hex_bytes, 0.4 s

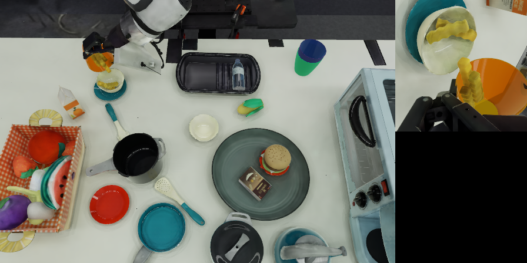R -289 659 571, -75 66 3, -63 -71 -32, 76. Camera 749, 0 89 45, 100 0 0

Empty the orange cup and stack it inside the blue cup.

8848677AC5C66C243F979
